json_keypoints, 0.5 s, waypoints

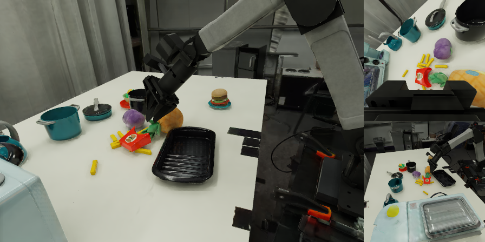R 510 77 93, 61 38 -70, -2 -87 -49, 30. Camera 103 480 380, 53 -71 -47, -81 -58 -4
{"arm": {"points": [437.3, 31.6, 176.9, 510.7, 98.5, 105.0, 509.8, 55.0, 80.9]}}

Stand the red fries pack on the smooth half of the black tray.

{"arm": {"points": [453.1, 38.2, 161.9, 523.2, 110.6, 92.1, 518.1, 70.0, 62.9]}}
